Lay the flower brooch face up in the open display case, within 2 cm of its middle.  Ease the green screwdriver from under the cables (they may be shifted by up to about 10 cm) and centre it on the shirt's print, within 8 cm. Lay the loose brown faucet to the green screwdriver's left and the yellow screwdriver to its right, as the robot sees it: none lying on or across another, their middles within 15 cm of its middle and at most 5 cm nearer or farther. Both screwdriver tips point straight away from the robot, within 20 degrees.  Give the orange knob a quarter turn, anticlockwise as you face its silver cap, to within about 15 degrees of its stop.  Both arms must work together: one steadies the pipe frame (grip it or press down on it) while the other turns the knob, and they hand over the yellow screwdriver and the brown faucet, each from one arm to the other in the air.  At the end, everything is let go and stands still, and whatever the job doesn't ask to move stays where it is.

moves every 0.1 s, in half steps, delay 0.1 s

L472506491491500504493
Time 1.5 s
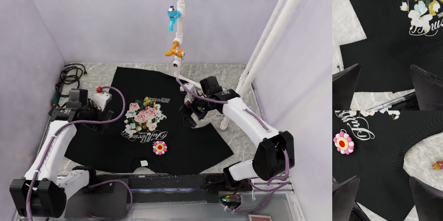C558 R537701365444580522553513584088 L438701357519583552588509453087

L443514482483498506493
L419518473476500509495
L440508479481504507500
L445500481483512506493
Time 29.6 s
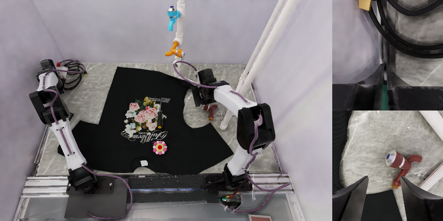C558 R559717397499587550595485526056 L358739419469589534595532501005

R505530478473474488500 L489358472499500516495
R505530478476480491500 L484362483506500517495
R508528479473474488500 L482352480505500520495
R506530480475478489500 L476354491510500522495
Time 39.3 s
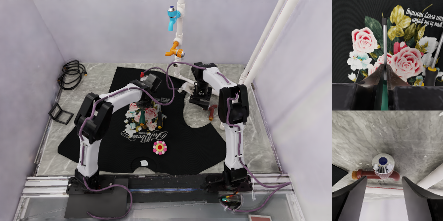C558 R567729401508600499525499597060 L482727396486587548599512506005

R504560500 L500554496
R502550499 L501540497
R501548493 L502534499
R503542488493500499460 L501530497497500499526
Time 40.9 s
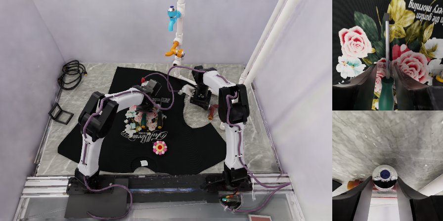C558 R567735403507600502526496596037 L482736395486588546599513505030

R499460503500500500490 L516322486514500491500
R499460503 L517340490514500491507
R498442505505500502490 L499374474506496480507
R499428503505500502490 L475424454495492469505
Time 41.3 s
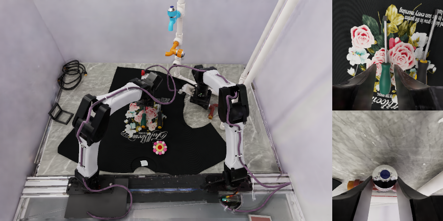C558 R567733403507600502526496596037 L485719394491586550600508505034

R497406495504500505490 L469456448488492464508
R495378494505500506490 L474464459490492460508
R493368490506500508490 L492462477498494461506
R475370479507500521490 L504462480503498454505
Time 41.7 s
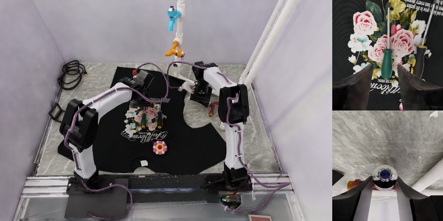C558 R567727404507600502526497597037 L481715388501589545599494509043

R454376468509498533490 L509460482507498448505
R437402463510498546490 L507452481511498442506
R422422465512498554490 L509442487513498439500
R416446466510498559490 L516436486517502437500
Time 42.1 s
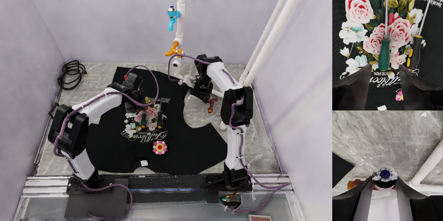C558 R562716402495600504526498597037 L479715382517589543596475513049

R409460474511498561490 L517436484517504437500
R404462483514500564490 L516432477517506437500
R400458489517502565490 L512428474518508434500
R395442491522502567490 L512422468521510435500
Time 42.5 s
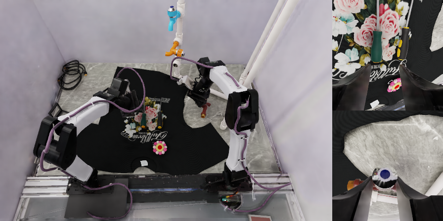C558 R553717395472596502526505597037 L478712377539580546586450514050

R391428498526502570490 L511418462523512434500
R386420497527502573490 L509418452525516435500
R385414498528500575490 L508416446527520435500
R382414497526498576490 L520426453528522441500
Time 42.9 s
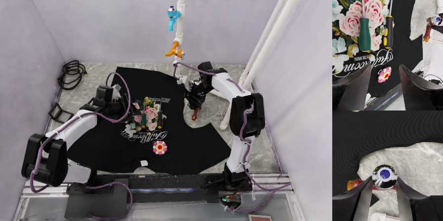C558 R542716392449586508527507596037 L477707370560564549569428510050

R383410499526498576490 L536436464528522445500
R383408499526498576490 L554452493524520460500
R385402498529496577490 L562468515519514474500
R385396498529496577490 L550466523517510484500
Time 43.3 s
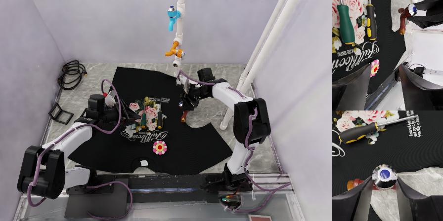C558 R530715389428568515528509595037 L480704365574546549552414503050

R385390500532494578490 L534470517515506489500
R385384500532494580490 L514466516515502493500
R389380498534494579490 L508466512515502493500
R416382504531494563490 L506472508512502497500
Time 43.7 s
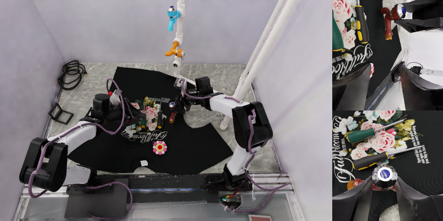C558 R518714387413545521529512595037 L485704366577542548548412500050

R422380503532492560490 L506474508512502497500
R431390503530494555490 L505476506510502498500
R436410494526494552490 L504478505508502498500
R448430489518492540490 L503480503507502497500
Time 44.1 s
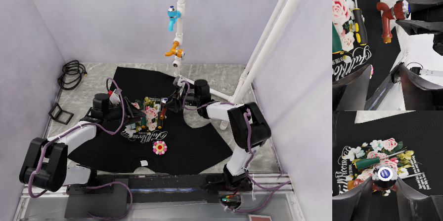C558 R508706388406522525528510596037 L485703367577540549547412498050

R456430492519494535490 L503482503505502497500
R463426495520494535490 L502484504
R464428494521496532490 L503490501
R465440492518496529490 L502496499
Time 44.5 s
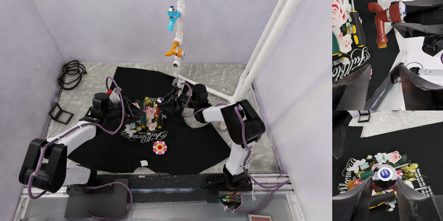C558 R503703387403509524525510596037 L485701367578539549547412495050

R469442490516496526490
R470442492516498526490
R472442493516500526490
R478448495515500522490
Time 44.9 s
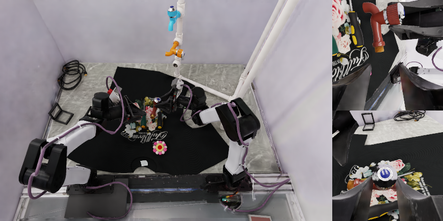C558 R499702386403501523523510597037 L485700367578538549546412495050

R485450496513500518490
R491452500513500514490
R493454499512500512490
R493458499511500510490
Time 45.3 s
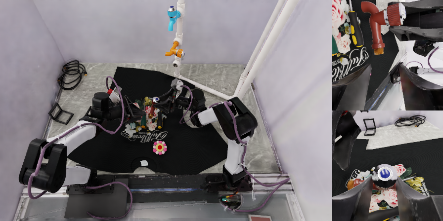C558 R498700385403497523522510597037 L485700367578538549546412495050

R493460499511500510490
R493462499511500510490
R496468500508500507490
R496476500507500506490
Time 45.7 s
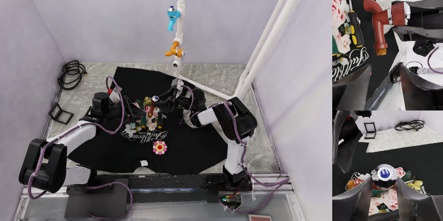C558 R497698385403494522522508597037 L485700367578538549546412495050

R499484503
R499486503
R499490503
R499492503
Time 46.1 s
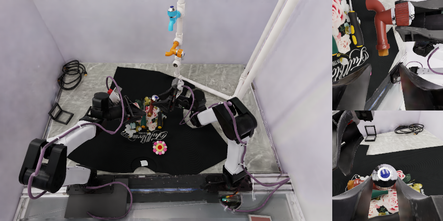C558 R497697385403492522522506597037 L485700367578538549546412495050

R499492503
R499492503
R500494500
hold
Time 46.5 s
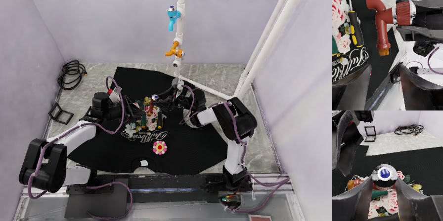C558 R497696385403491522522506597037 L485700367578538549546412495050

hold
hold
hold
hold
hold
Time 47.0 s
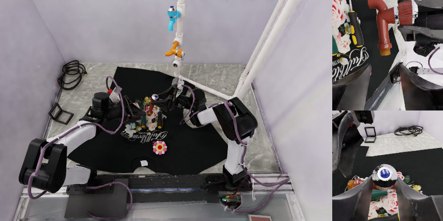C558 R497695385403491522522505597037 L485700367578538549546412495050

R500504500
R500504500
R500504500 L518500520500496500500
R500504500 L536498540499494498500
R500504500 L551506553496490500500
L554512563493486499500
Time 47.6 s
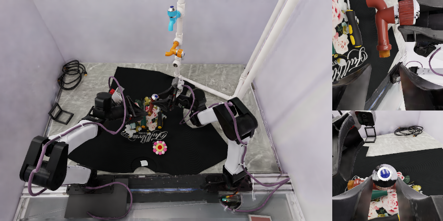C558 R497695385403491522522505597037 L489702368579539547546411496050

L540506558497486499500
L527502549502488499500
L514496540504490498500
L509490533506492499500
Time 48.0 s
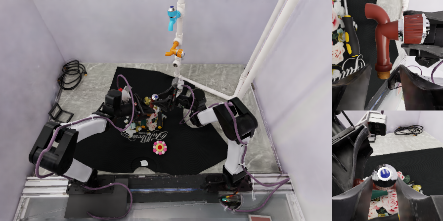C558 R497695385403491522522506597037 L495705373578541548547412501050

L506490528506492499500
L505490524506494499500
L503492521504494500460
L502492519504494498460
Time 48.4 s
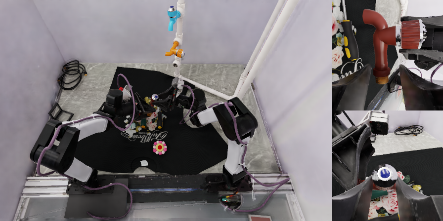C558 R497695385403491522522506597037 L496705374577540549546411500045

L502494519502496499460
R499506498 L505486515505498497474
R499506498 L505486515505498497474
R499504498 L505486515505498497474
